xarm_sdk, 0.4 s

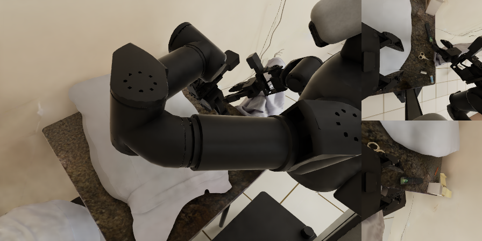R 453 -137 68, 74 21 -64, 27 -96 0, 67. L 321 84 169, -1 -42 -91, -100 3 0, 68. Camera -51 574 746, 54 -46 -70, -65 -76 0
right.set_servo_cartesian([453.4, -137.4, 67.9, -179.9, -50.5, 15.9])
right.set_gripper_position(621)
left.set_servo_cartesian([320.9, 83.6, 168.9, 179.9, -24.9, -91.4])
left.set_gripper_position(621)

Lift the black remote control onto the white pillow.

right.set_servo_cartesian([453.5, -138.4, 67.3, -180.1, -50.4, 16.0])
right.set_gripper_position(625)
left.set_servo_cartesian([321.1, 44.5, 159.6, 179.8, -24.2, -91.8])
left.set_gripper_position(629)
